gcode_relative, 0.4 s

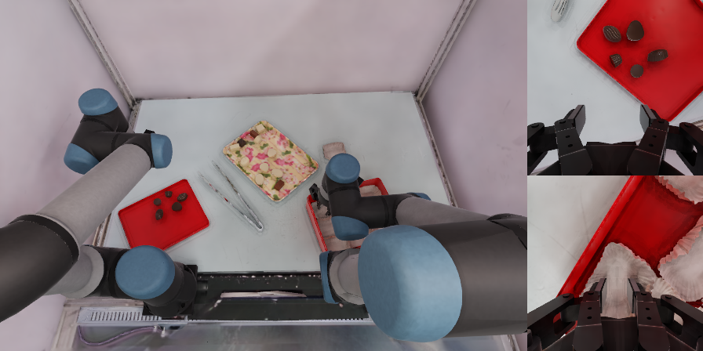R 235 -155 36, 10 2 -99, -68 -73 -8, 25. L 334 408 144, -1 1 -100, -94 34 1, 59. Camera -189 2 960, 51 3 -86, -1 -100 -4

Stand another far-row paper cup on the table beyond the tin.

T1 G91 G1 X0.2 Y0.3 Z50.8 A0.0 B0.0 C0.0 S24.5
T2 G91 G1 X0.0 Y0.0 Z0.0 A0.0 B0.0 C0.0 S59.6
